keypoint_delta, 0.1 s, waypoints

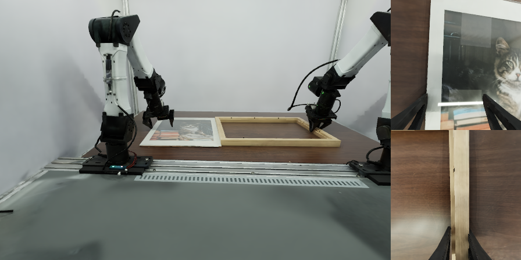R 531 285 877, 3 94 35, 100 -2 -3, 26. L -157 282 925, 13 89 44, 99 -14 -1, 93. Camera 303, 0 31 95, 100 0 0

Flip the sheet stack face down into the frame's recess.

R494500498509501497480503499 L506468504509490501519498511
